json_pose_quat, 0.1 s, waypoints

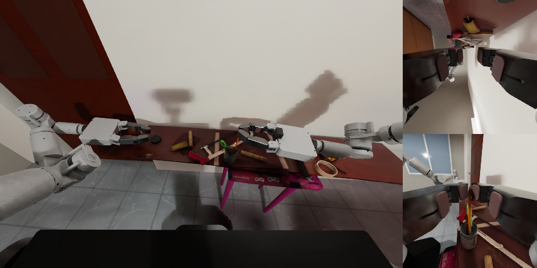R 485 -164 233, 29 96 0, 96 -29 -2, 16. L 562 291 136, 8 -98 -20, 100 8 5, 48. Base. Camera 59 0 633, 71 0 -70, 0 -100 0
{"right": {"position": [0.485, -0.164, 0.233], "rotation": [0.425, -0.572, -0.418, -0.563], "gripper": 0.016}, "left": {"position": [0.562, 0.291, 0.136], "rotation": [0.476, 0.538, 0.558, -0.416], "gripper": 0.048}, "base": [0.000, 0.000, 0.000]}

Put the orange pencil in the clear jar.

{"right": {"position": [0.485, -0.164, 0.218], "rotation": [0.430, -0.572, -0.413, -0.564]}, "left": {"rotation": [0.474, 0.539, 0.557, -0.418], "gripper": 0.047}}
